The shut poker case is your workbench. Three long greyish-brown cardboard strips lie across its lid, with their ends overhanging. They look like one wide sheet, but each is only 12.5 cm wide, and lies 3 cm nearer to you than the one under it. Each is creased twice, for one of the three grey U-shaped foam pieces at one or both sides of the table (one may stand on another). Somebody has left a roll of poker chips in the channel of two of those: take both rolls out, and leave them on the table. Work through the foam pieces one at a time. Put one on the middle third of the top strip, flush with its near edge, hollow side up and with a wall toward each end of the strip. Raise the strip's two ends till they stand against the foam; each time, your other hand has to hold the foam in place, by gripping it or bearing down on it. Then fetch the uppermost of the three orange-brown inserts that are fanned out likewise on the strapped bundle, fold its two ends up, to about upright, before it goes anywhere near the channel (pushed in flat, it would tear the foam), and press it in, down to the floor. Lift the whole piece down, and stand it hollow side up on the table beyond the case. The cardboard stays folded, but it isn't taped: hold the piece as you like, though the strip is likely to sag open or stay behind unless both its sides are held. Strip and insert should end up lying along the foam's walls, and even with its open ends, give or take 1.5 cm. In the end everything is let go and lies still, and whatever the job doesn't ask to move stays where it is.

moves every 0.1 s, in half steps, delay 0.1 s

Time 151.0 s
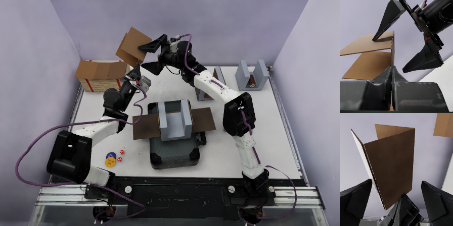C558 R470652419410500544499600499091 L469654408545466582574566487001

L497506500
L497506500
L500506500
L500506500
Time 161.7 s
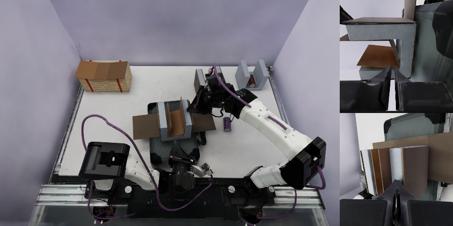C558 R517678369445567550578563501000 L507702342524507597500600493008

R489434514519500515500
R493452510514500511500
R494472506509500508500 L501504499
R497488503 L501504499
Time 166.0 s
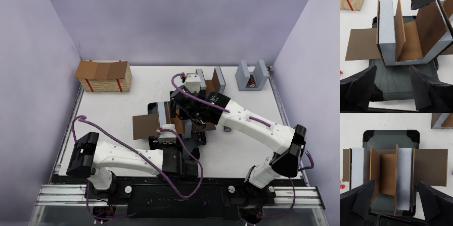C558 R513677367485566573599511511080 L495689341496529596600498504065

R512486508507504487500 L483492509503498506500
R510488507507504487500 L485490510502498507500
R509494505505502489500 L486492509502498507500
R507500501503502491500 L487492507503498506500
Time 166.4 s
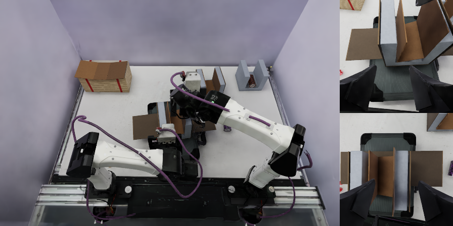C558 R514675368488565575599507510080 L494689342495529596600498506065

R506500500 L492492503
L496492502
L501494501
L503494503
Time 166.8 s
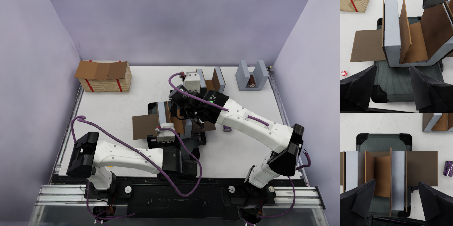C558 R515675368491565576600504509080 L493689342494529596600502506065

L504496501
L504496501
L504496501
L504496501
L504498501
hold
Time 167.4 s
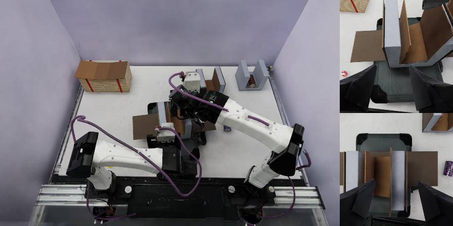C558 R515675368491565576600504509080 L493688343494528596600501506065

hold
hold
hold
R497498497496498502484 L516498512501502499510
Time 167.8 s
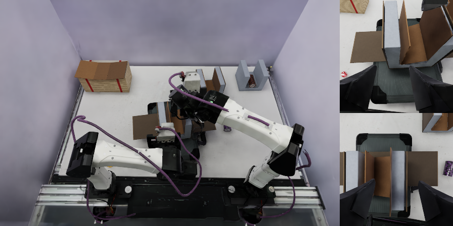C558 R515675368491565576600504509080 L493688343494528596600501506065

R497496494494498500484 L530496526503502497510
R494494494492496500472 L528494543501502499509
R494496494490496499483 L518492553
R496498493487498499472 L502494557500500500500
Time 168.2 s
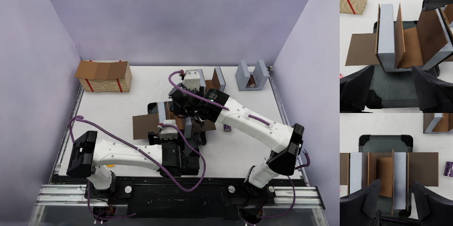C558 R513673368489565575599505510049 L496687348493527596600498507075

R497500494487498499483 L485502557
R500500494487498499472 L490512537500502508500
R501500496487500499483 L501516520499504510500
R500496500489500500472 L513516504497506509500
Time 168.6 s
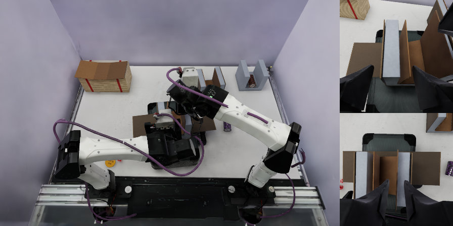C558 R512671367487567573599506512017 L493685355492526596600497509075

R497492503490502502483 L510520498496506507500
R500500503492502500491 L506522497496504507500
R504506501492502500500 L503522497496504507500
R508512500493502499500 L494522497496504507482
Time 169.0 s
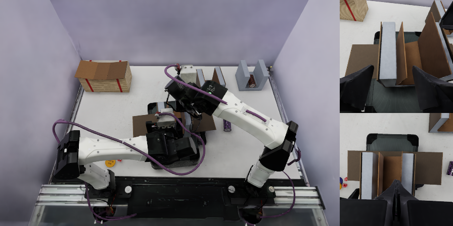C558 R510668368486568572599507512000 L494685355493526596600498508075

R508512500493502499500 L487520496496502504482
R508510500494502500500 L490512496496502502486
R507510501494502500500 L493502496
R507508501 L496498496
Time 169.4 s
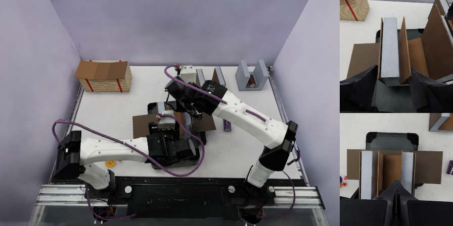C558 R510669367486569571599507512000 L492687355492526596600502507058

R506508500 L497500497
R503506500 L497502497
R501504499 L497502497
R501504499 L497502497
